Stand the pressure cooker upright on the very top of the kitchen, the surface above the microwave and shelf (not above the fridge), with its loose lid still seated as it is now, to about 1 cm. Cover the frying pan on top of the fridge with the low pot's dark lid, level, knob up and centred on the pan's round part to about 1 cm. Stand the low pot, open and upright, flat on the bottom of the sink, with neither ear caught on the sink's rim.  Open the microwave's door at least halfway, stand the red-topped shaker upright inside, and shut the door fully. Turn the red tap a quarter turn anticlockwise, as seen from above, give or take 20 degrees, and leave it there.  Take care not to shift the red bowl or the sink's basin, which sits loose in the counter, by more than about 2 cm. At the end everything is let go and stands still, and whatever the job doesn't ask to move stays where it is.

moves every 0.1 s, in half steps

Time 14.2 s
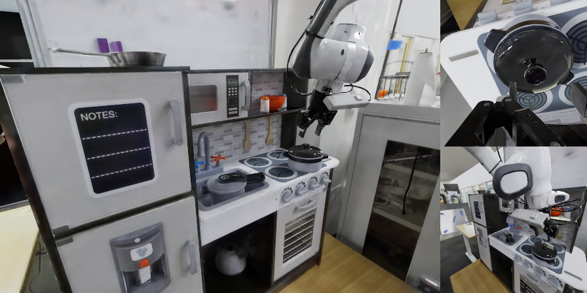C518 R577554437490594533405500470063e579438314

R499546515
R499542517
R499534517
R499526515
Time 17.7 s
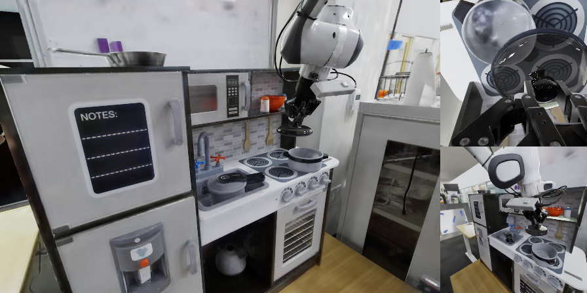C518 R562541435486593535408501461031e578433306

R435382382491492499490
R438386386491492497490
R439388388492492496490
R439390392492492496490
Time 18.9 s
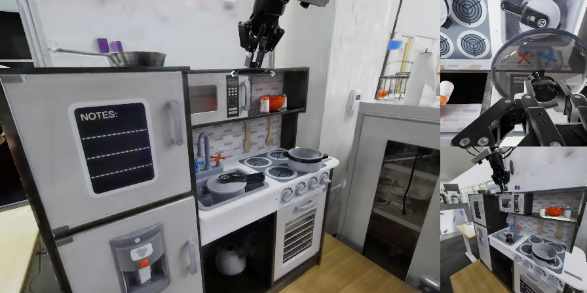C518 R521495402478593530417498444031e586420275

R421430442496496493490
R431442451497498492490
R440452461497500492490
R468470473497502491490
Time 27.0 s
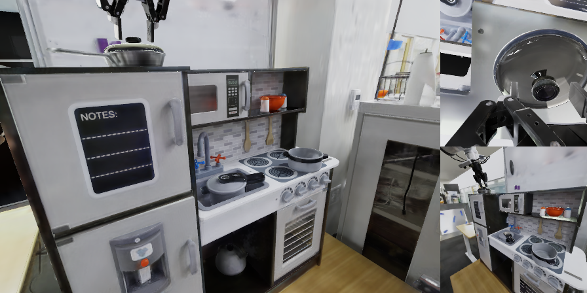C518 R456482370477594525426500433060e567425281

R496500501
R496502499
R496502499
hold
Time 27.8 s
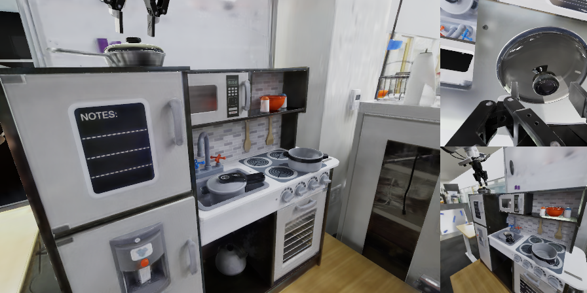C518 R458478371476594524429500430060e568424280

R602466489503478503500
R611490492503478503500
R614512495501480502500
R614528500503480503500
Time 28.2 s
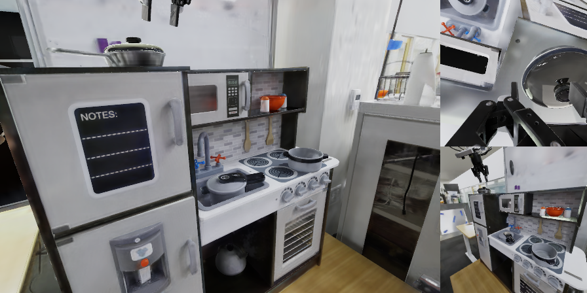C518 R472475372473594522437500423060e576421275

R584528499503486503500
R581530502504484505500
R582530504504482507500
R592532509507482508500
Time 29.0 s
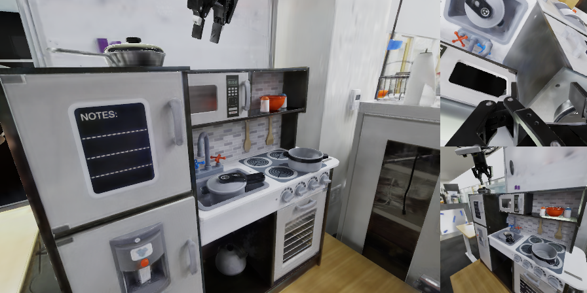C518 R493483376469594517450499414060e586419270

R564540508506486506500
R563546511506486506500
R558554510507484508500
R562564515507480508500
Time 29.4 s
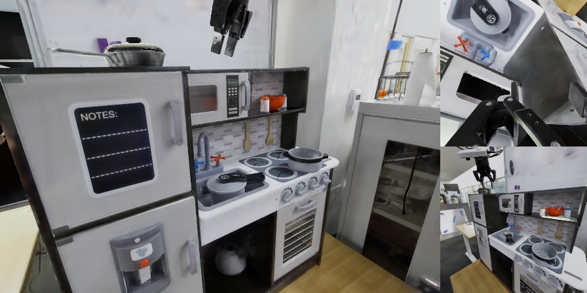C518 R500489379467593515456499410060e588419269

R550550511506486506500
R547556514508486506500
R539564516508484506500
R541578520509482508500
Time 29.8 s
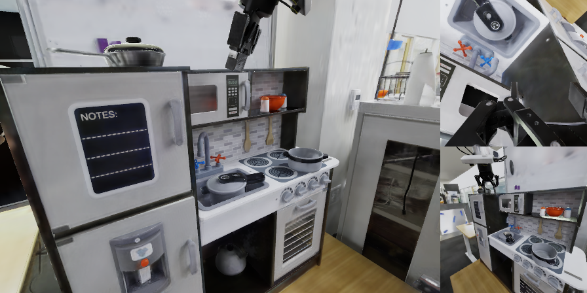C518 R507498381465593513464499407060e589419270

R534564518508488506500
R532568521508488506500
R529572524508486504500
R532582527508484506500
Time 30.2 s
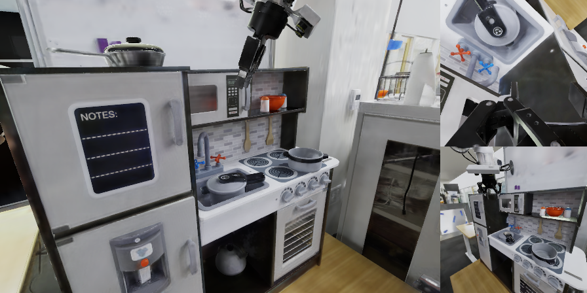C518 R512509384462592510472499404060e587420274

R528566522508490504500
R529570524508490504500
R532574525508486504500
R535582528508484504500
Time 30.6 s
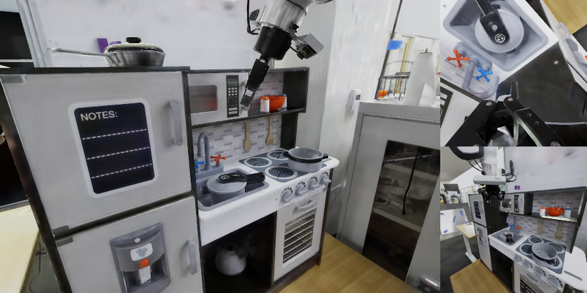C518 R515520387460591507480499402060e584421278

R532566525507490502500
R534570527509490501500
R532572527509488503500
R535582530509484503500
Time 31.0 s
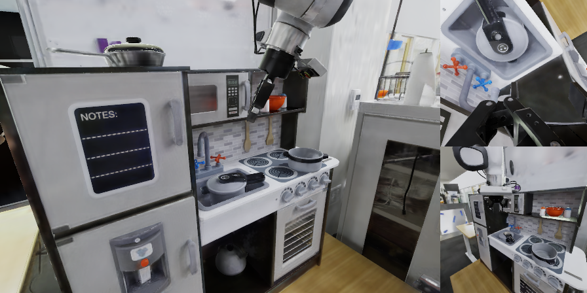C518 R518530390458591505487499401060e580422284

R532564527509490501500
R532568533508490499500
R529570537509488501500
R529578543509484501500
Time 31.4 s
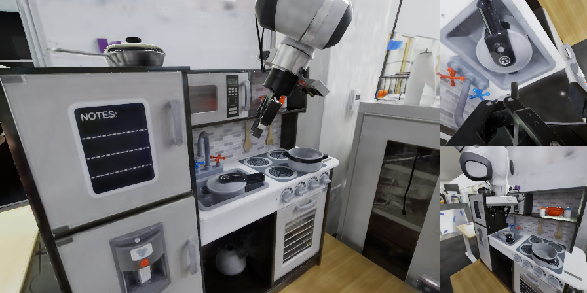C518 R521541392456590502494500400060e576425290

R525562538508490499500
R523566543508488499500
R517570545507486502500
R517578549507484502500
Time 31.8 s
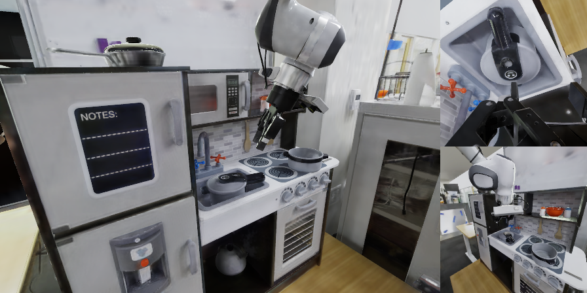C518 R524551397456590501501502400060e572429298

R515562539504488501500
R513566540504488501500
R508562542504486501500
R506560542505486503500
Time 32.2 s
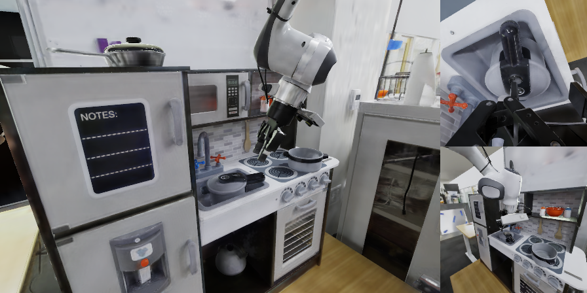C518 R525561402456590499508503400060e568435306

R507558540503488503500
R506540530503492501500
R505532528503494501500
R504524524503494501500
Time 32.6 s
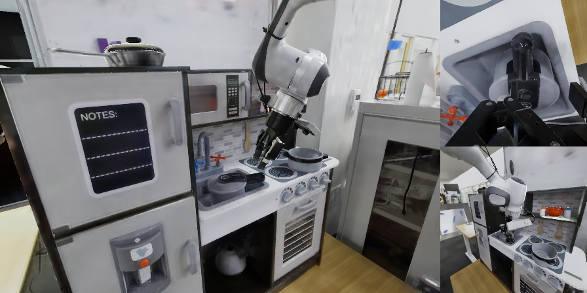C518 R525568406456590497513503401060e566441312

R503520522503494503500
R504520520503494503500
R506518517
R508518516
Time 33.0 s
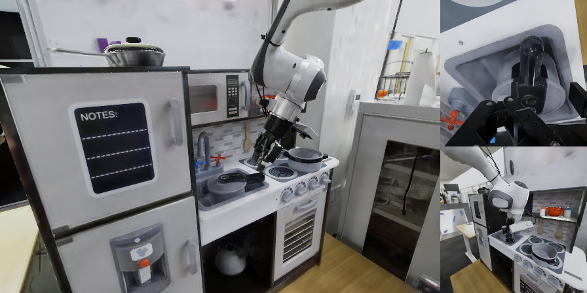C518 R525571408455589496516504401060e566443315

R507516515503496501500
R507516515
R506512513
R507506508
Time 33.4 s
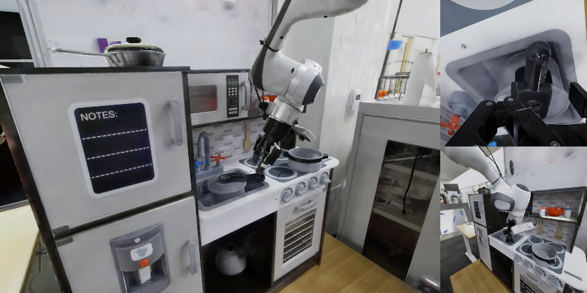C518 R524574410455589496517504402060e565446317

R508502506
R509498503
R509498503
R509498501
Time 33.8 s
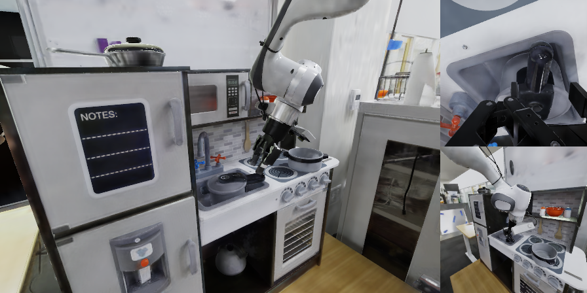C518 R524574410455589496518504402060e565446318

R509498501
R506498500
R503498497
hold
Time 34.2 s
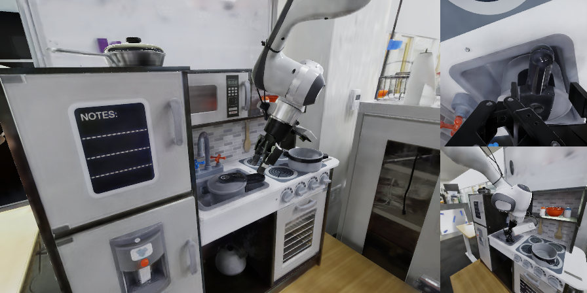C518 R525574411454589496517505402060e566446318

R499498496
R501498496
R501498497
R503498497
R503498497
R503498497
hold
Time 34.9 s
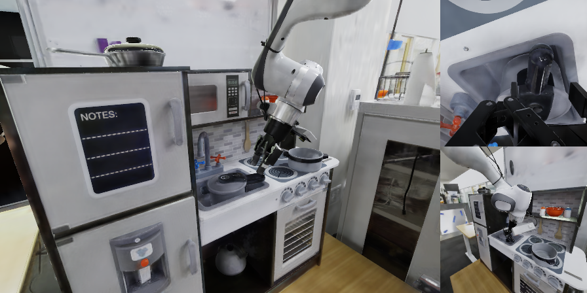C518 R525574411454589496518505402060e566446318

hold
hold
hold
hold
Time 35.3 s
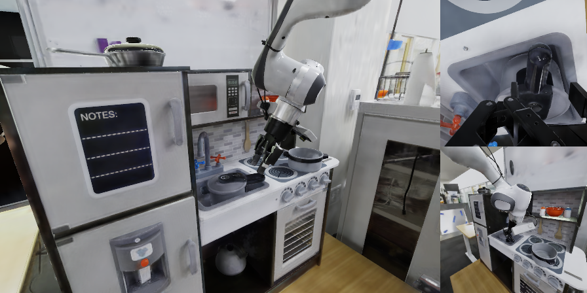C518 R525573410454589496517505402060e566445317

hold
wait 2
R494514500
R487526500
R482538502
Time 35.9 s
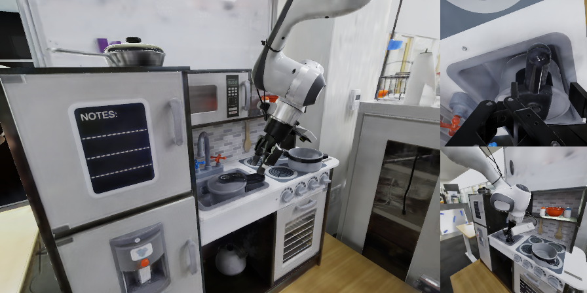C518 R525574410454589496517505402060e566445317

R480546504500498500500
R483548506
R484546510
R485538513
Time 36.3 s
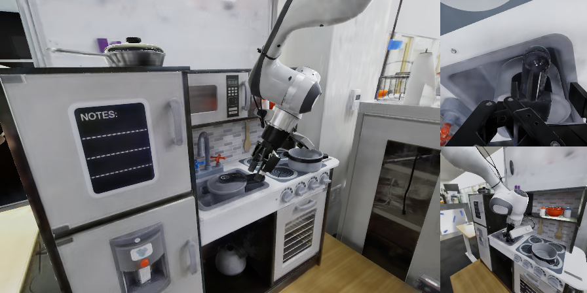C518 R523579408455589496518505402060e565447319

R487534517
R485530520
R485528520
R485526520
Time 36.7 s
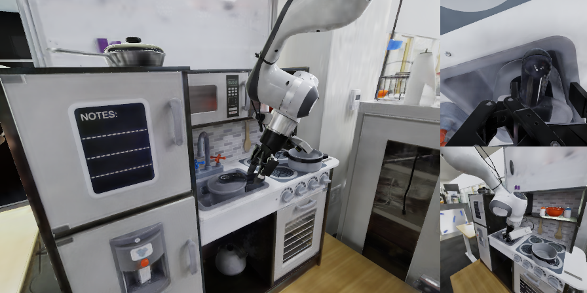C518 R522581408455589496518505402060e564449320

R487526519
R490522520
R492518520
R492516520
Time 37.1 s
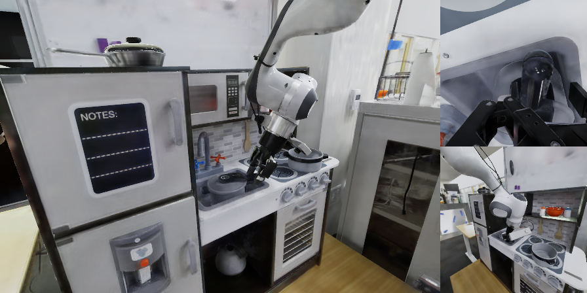C518 R521583408455589496518505402060e563450320

R492514520
R492514520
R493514517
R496512512
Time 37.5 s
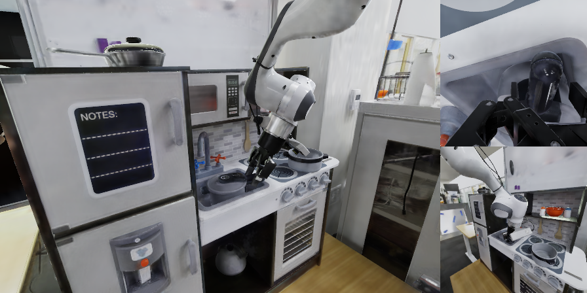C518 R520584410455589496518505402060e563451321

R498506507
hold
R499496498
R501494496
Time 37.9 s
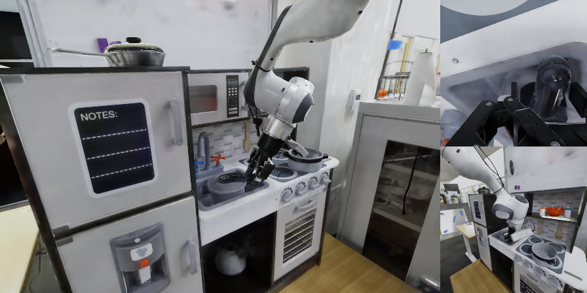C518 R520585411455589497518505402060e563453322

R500494494
R500496494
R500496494
R500496494
R500496494
R500496494
R502496493
R503496495
R503494495
R501496496
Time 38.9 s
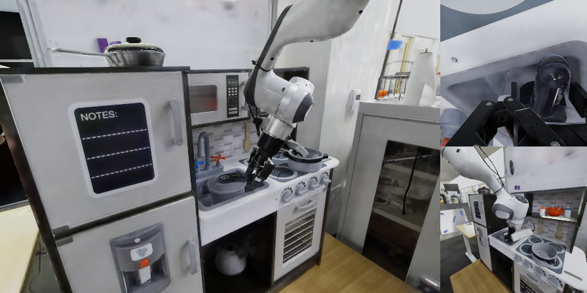C518 R520585411454589496518505402060e563453322

R501496496
R501498496
R503500495
hold
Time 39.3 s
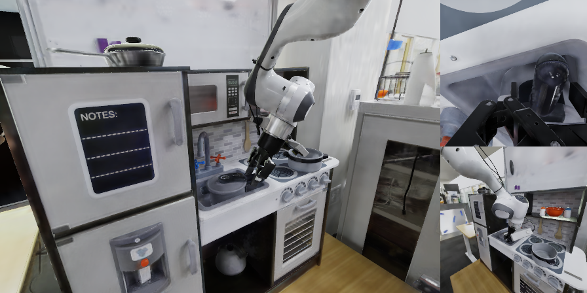C518 R520585410454589496518505402060e563452322

hold
hold
hold
hold
R499500503502500499460
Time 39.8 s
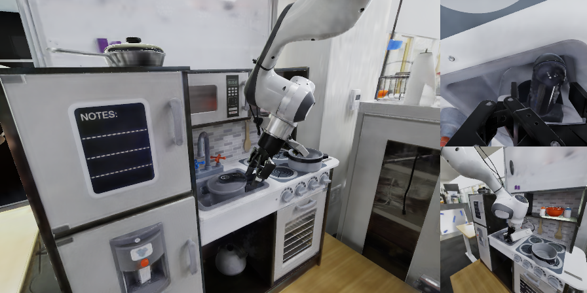C518 R520585410454589496518505402060e563452322

R499500503502500499460
R501500502502500499460
R501502502501500497460
R501502502501500497463
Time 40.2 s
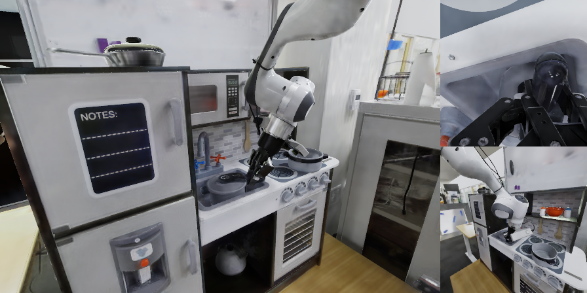C518 R520584410454589496518505402031e563452322

R501502502501500497469
R501502502501500497469
R501502502501500497469
hold
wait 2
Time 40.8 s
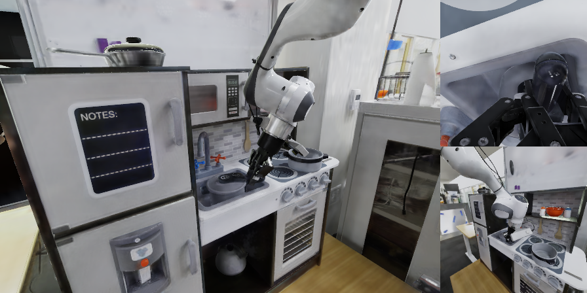C518 R520584410454589496518505402031e563452322

hold
hold
hold
R504502501
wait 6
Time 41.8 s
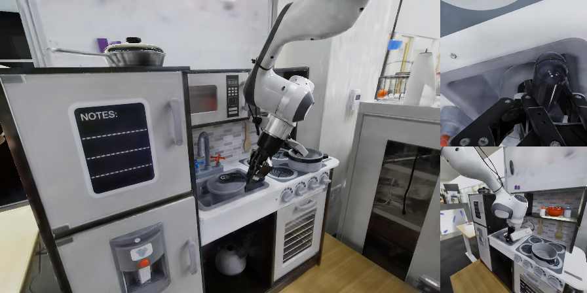C518 R520584410455589497519506402031e563452322

hold
R504476499498508501490
R504450499499516503490
R503418497499522504490
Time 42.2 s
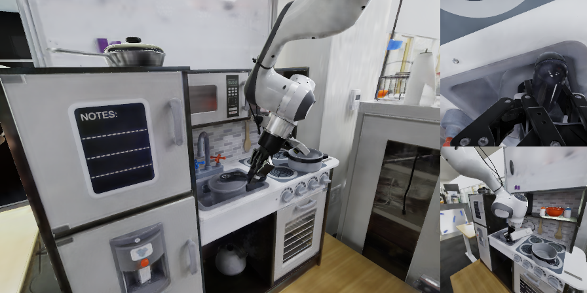C518 R521583411456590498514505401031e563450321

R500390494500528506490
R497372491500530506490
R497366486500530506490
R506364468500526506490
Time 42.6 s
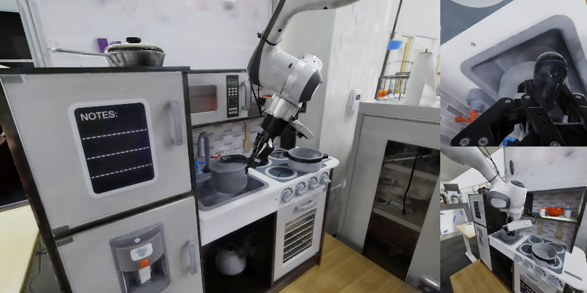C518 R522568412455589505500505400031e566442313

R516364453500520506490
R526362432500512506490
R532360420500508506490
R526350422500504506490
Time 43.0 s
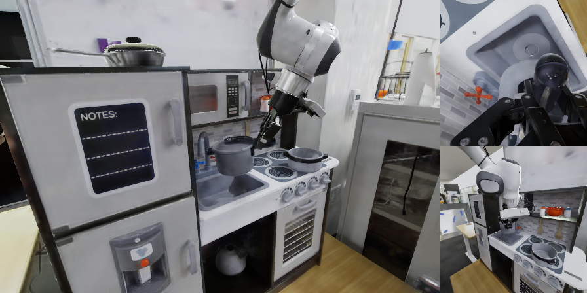C518 R527550406455589509492506400031e573431301

R520342426501502508490
R506334437499500509490
R499330448499498509490
R495328460498498507490
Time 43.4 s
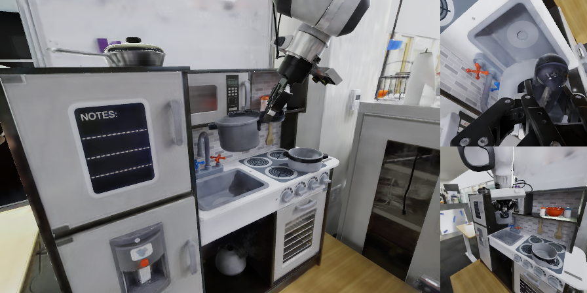C518 R530528399454588510491507401031e582423286

R491330467498498507490
R489332474498498507490
R487330481498498507490
R489330487498498507490
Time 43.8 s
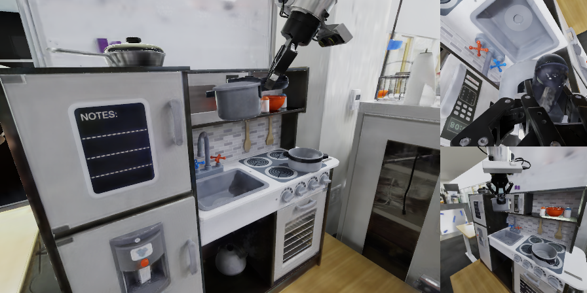C518 R529508395453587510491507401031e588420277

R490328489497500505490
R485330494
R481330500
R461344523497502505490
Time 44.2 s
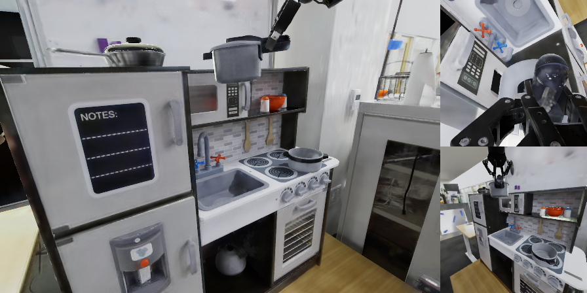C518 R529482394451587511490506401031e591419272

R442358547499504504490
R425402567499504503490
R415444581498504501490
R412476589496504499490
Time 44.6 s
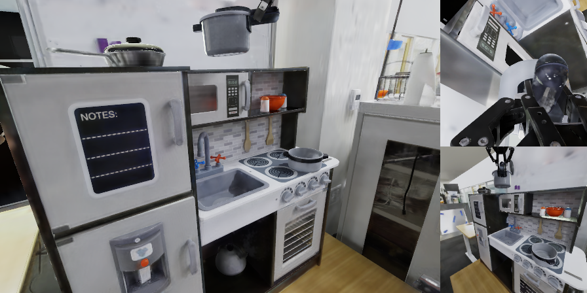C518 R522468401450586514485507401031e588420276

R430490568
R430494568496502501490
R426492569497502503490
R419488573497504505490
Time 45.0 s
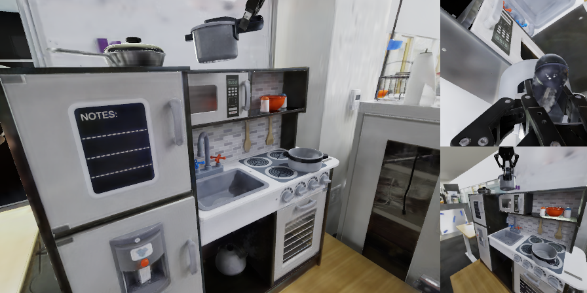C518 R515471410453587515482507402031e581423286

R429486560497502505490
R427492560496502508490
R429494558496502508490
R431496557496502508490
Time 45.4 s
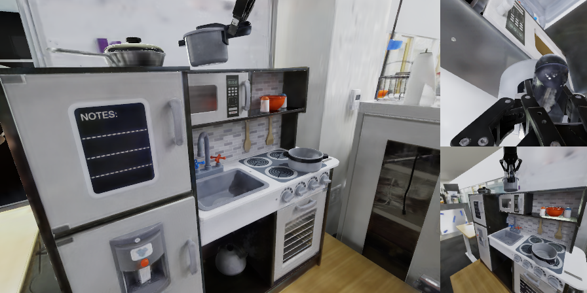C518 R508472418454587517478507403031e576427294

R436494549496500508490
R444498540497498509490
R451500531497498509490
R458502525497498509490
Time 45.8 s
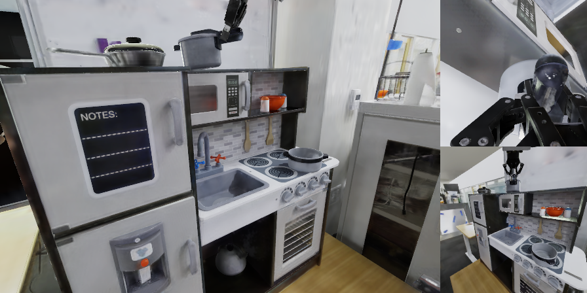C518 R503475423455587517477507403031e572430299

R463500521498498507490
R464502518498498507490
R465502516498498507490
R468506513499496509490
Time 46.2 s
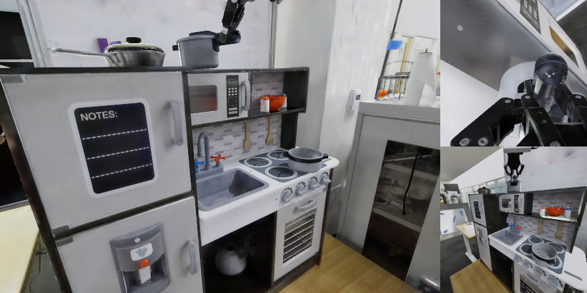C518 R502476425455587517476507403031e571431301

R470510512499496509490
R472512510499496509490
R472510510499496509490
R473506509499496509490
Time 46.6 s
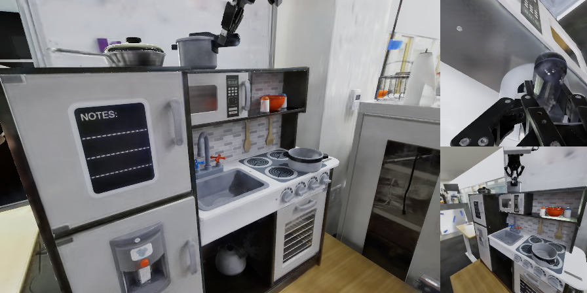C518 R501477426455587517476507403031e570432301

R475504506499496509490
R475504506499496509490
R475504506499496509490
R475504506499496509490
R479504507500496506490
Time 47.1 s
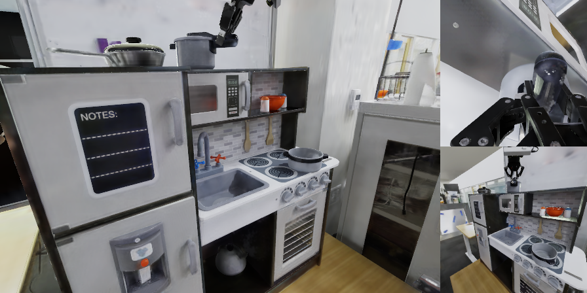C518 R500477426453587517475505403031e570432302

R485502507
R489502506
R493502504
R497502503
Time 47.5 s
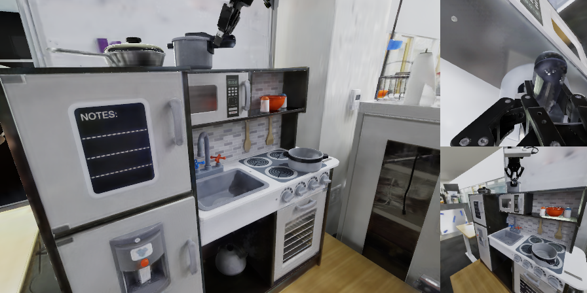C518 R498477426451586517477506403031e570432302

hold
hold
hold
hold
hold
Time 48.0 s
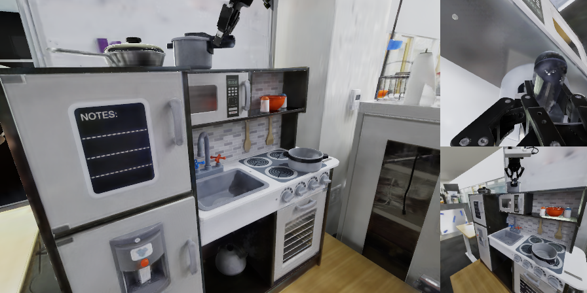C518 R498477427451586517477506403031e570433303

R501500497499500498529
R501500497499500498529
R501500497499500498529
R501498497499500498522
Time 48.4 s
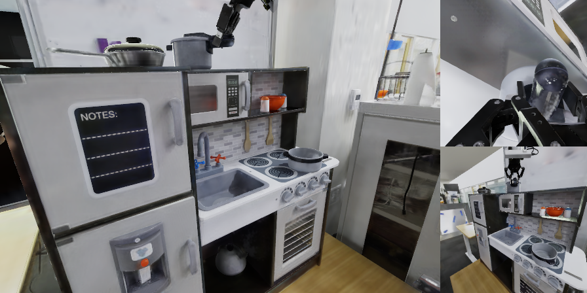C518 R498478427451586516477505403053e569433303

R503492497500500500512
R503490497
R503492497
R503494497
